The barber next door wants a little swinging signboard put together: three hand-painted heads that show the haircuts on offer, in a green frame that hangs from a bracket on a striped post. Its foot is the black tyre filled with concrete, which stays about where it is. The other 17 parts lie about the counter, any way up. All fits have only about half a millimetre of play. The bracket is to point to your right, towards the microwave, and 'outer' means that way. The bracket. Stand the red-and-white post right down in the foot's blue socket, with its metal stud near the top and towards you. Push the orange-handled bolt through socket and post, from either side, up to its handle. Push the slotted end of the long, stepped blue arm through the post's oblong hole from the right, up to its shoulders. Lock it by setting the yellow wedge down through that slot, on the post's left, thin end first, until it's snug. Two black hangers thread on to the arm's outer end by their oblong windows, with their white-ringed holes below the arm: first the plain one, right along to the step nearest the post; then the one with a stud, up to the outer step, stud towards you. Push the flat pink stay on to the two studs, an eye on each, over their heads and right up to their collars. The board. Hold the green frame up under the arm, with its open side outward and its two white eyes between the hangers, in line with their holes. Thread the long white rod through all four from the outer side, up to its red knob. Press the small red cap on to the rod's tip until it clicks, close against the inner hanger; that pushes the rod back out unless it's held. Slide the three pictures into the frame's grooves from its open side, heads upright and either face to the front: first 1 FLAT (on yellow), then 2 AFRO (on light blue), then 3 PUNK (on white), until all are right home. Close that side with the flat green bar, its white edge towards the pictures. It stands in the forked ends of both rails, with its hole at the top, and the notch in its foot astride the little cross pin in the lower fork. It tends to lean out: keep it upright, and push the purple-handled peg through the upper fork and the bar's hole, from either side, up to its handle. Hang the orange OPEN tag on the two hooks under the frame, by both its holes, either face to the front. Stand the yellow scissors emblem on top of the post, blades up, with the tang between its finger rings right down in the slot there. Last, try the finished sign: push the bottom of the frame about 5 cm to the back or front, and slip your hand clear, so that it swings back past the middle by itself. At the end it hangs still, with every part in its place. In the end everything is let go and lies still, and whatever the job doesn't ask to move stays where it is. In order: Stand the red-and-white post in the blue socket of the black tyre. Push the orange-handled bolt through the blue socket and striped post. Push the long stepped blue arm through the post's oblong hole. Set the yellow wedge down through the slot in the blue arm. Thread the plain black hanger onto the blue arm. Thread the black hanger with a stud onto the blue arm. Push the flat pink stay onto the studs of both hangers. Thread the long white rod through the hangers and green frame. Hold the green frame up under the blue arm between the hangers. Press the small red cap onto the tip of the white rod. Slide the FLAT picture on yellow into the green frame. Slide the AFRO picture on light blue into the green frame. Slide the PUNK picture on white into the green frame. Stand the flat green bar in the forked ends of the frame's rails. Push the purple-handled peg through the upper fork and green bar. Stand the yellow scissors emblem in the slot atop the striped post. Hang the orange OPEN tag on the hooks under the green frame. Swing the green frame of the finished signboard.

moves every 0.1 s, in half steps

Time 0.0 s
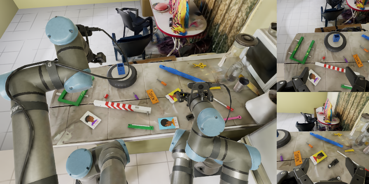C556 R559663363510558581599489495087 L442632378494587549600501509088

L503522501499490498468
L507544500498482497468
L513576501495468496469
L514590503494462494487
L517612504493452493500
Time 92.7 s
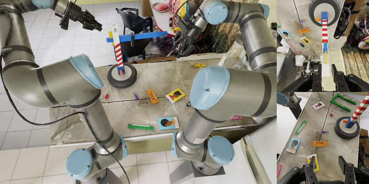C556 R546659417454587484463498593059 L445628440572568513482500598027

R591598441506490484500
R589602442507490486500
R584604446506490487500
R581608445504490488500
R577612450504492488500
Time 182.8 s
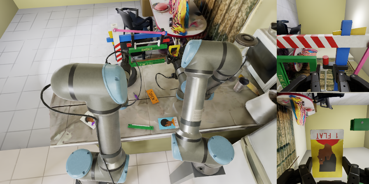C556 R553687462484499599401499484073 L478661433508501600500400501034

hold
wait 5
R490500499
R482500498
R478502495
R479502497
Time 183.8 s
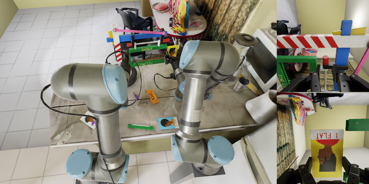C556 R550687462483499599401499483073 L478661433508501600500400501034

R487502499
R487500499
R486500497
R484500498
R487500499
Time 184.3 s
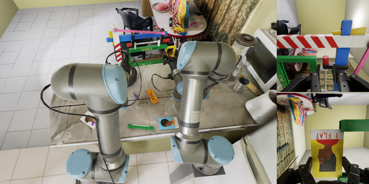C556 R546687461483499599401499483073 L478661433508501600500400501034

R489500498
R488500496
R492500498
R492500498
R492500498
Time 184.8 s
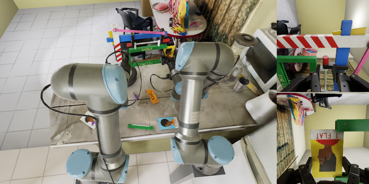C556 R544687461483499599401499483073 L478661433508501600500400501034

R490500499
R493500500
R496500501
R496500501
R494500499
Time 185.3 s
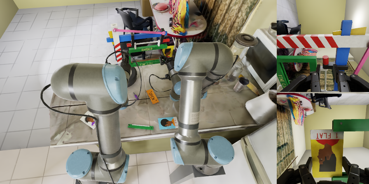C556 R542687460483499599401499483073 L478661433508501600500400501034

R494500499
R494500499
R494500499
R496500501
R497500499
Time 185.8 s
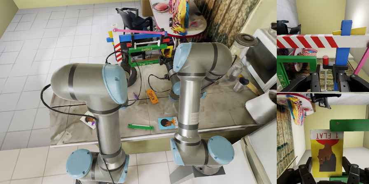C556 R541687460483499599401499483073 L478661433508501600500400501034

R496500501
R494502499
R494502499
R496500498
R494500499
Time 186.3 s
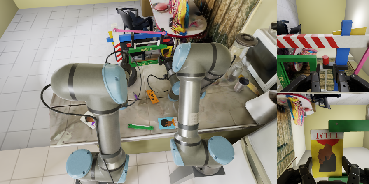C556 R540687460483499599401499483073 L478661433508501600500400501034

R497500499
hold
hold
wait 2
R482500498
R462498493
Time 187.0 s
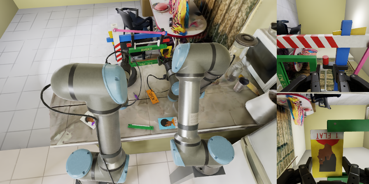C556 R539687460483499599401499483073 L478661433508501600500400501034

R441498490
R437500488
R433500489
R433500489
R431498490
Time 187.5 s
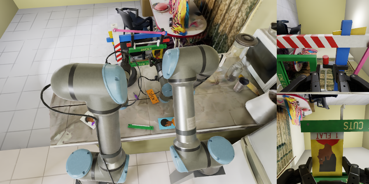C556 R525687457483499599401499483073 L478661433508501600500400501034

R432500487
R432500487
R433500489
R433498489
R433500489
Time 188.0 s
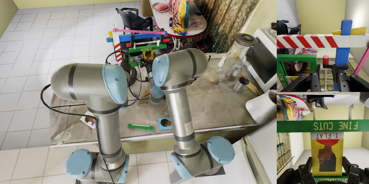C556 R510687455483499599401499483073 L478661433508501600500400501034

R432500487
R431500490
R439500490
R447500492
R470500494
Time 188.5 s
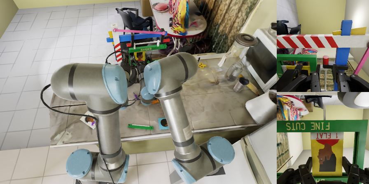C556 R495687452483499599401499483073 L478661433508501600500400501034

R488500496
hold
hold
hold
hold
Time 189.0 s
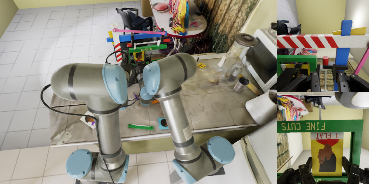C556 R494687452483499599401499483073 L478661433508501600500400501034

hold
R500498500500498500514
R500498500500498500514
R501498502500500500514
R501498502500500500511
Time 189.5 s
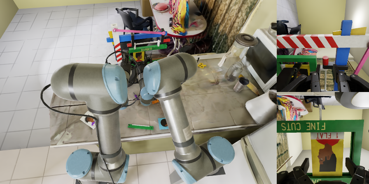C556 R494687452483499599401499483087 L478661433508501600500400501034

hold
hold
hold
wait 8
R503500479
R507500455
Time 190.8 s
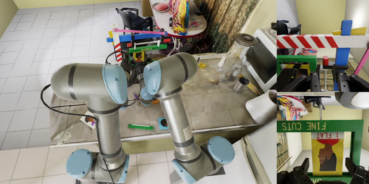C556 R495687450482500598402499482087 L478661433508501600500400501034

R513496439
R517494441
R530482459501498497500
R540472474
R561450494502494492500
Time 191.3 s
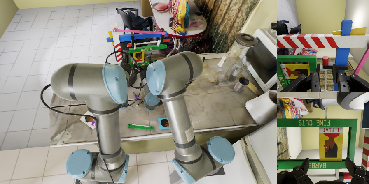C556 R500684441482500598402501482087 L478661433508501600500400501034

R573436503501494490500
R591416508500490486500
R596408509500490486500
R596398509502488484500
R589396509502488484500
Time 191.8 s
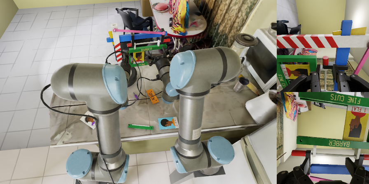C556 R522663442474502596404512474087 L478661433508501600500400501034

R581386507502486484500
R575382506504486483500
R560374504504486483500
R550372503502486482500
R530376502504486483500
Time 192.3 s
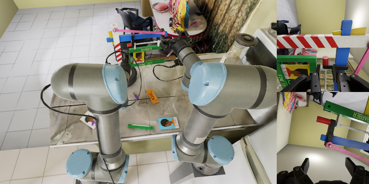C556 R536636443463504593410524463087 L478661433508501600500400501034

R520384501505486485500
R504412502503490491500
R500428500502492492500
R497464499501496494500 L512512485492500498540
R500484500 L521524470483498499540
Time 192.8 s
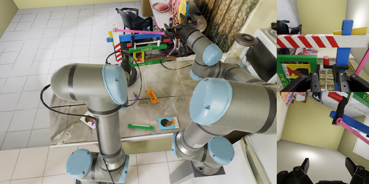C556 R537619443457505590415532458087 L479662432508504600500400504042

L541540445471498500540
L547550433464496500539
L560562416455496501525
L564568408451496501512
L570570402448496500500
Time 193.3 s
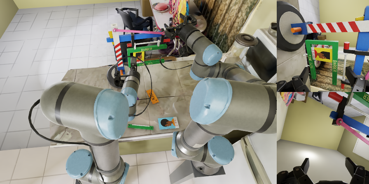C556 R537619443457505590415532458087 L491675415505536593500407536088

L568570403448496498500
L568570403450496499500
L567568404450496499500
L569568405450496499500
L569566405450496499500
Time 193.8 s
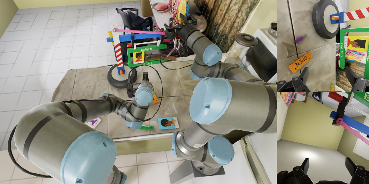C556 R537619443457505590415532458087 L506692392502571571497429571088

L569568405450496499500
L570568402450496499500
L570568402450496499500
L570568402448496500500
L568570403447496499500
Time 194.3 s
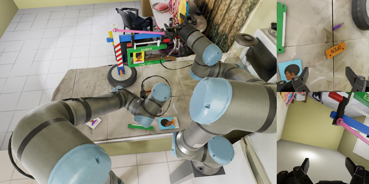C556 R537619443457505590415532458087 L522708370500593537494463593088

L568570403447496499500
L562564412454496499500
L556556421460496500500
L542544439469498501500
L535534451474498500500
